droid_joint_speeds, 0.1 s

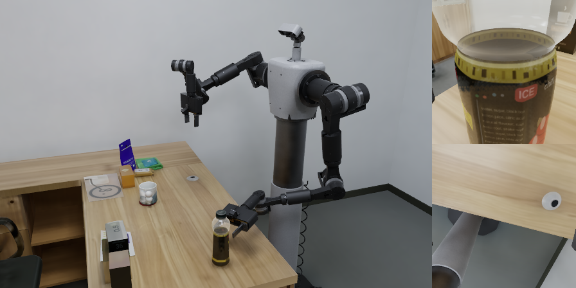R joints -25 89 53 -81 46 131 35, 503 -133 415, 0 -1 -100, 27 -96 1, 80. L joints -77 -95 114 -87 98 60 -100, 544 443 132, 81 58 -13, 58 -81 0, 80. Camera 1035 1673 983, -32 -88 -34, -94 35 0

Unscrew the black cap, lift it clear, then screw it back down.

[0.00, 0.00, 0.00, 0.00, 0.00, 0.00, 0.00, 0.00, 0.23, -0.02, 0.30, -0.55, -0.04, 0.20, 0.44, 0.00]
